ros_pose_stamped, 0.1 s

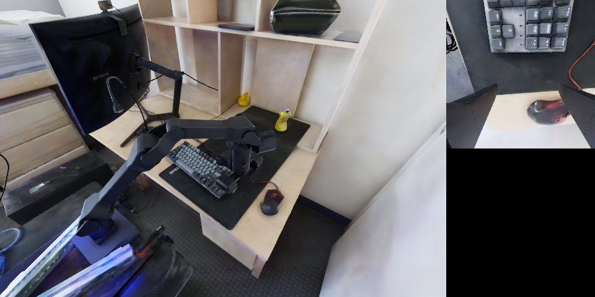R 375 -282 87, 1 -1 -100, 99 -15 2, 84. Camera -6 -467 618, 63 42 -65, 56 -83 0
pose: {position: {x: 0.3746, y: -0.2821, z: 0.0869}, orientation: {x: 0.759, y: 0.651, z: 0.004, w: 0.007}}
gripper: {position: 0.0840}

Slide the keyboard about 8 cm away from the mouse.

pose: {position: {x: 0.3768, y: -0.2779, z: 0.0868}, orientation: {x: 0.756, y: 0.655, z: 0.006, w: 0.002}}
gripper: {position: 0.0853}
